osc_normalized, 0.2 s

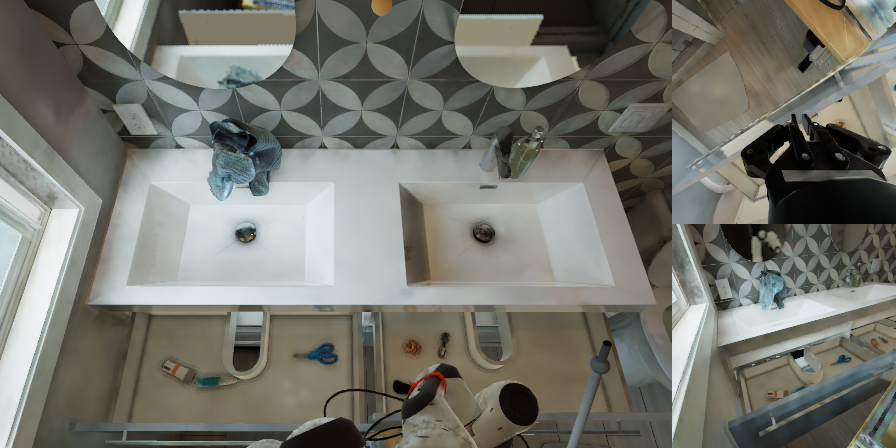R 55 -458 -35, -6 -4 -100, 75 66 -7, 13. Camera 86 -133 1098, 44 -11 -89, -25 -97 0

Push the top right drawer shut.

[-0.173, 0.043, -0.031, -0.004, 0.039, -0.041, 0.91]
